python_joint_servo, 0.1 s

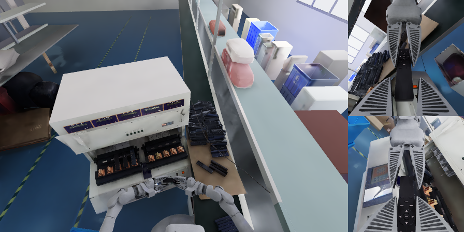R joints -55 -35 -23 -100 -29 27 32, 447 59 100, 38 85 -38, 65 5 76, 36. L joints 65 37 0 -88 22 -48 -37, 447 121 95, 47 -80 -37, -65 -3 -76, 55. Camera -41 20 1322, 69 4 -72, 4 -100 -2
right.servo_j([-0.960, -0.608, -0.409, -1.746, -0.503, 0.463, 0.563])
right.gripper.move(0.036)
left.servo_j([1.129, 0.651, -0.006, -1.536, 0.392, -0.840, -0.652])
left.gripper.move(0.055)

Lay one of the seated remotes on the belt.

right.servo_j([-1.000, -0.659, -0.346, -1.742, -0.431, 0.487, 0.562])
right.gripper.move(0.000)
left.servo_j([1.196, 0.685, -0.061, -1.578, 0.346, -0.847, -0.662])
left.gripper.move(0.056)
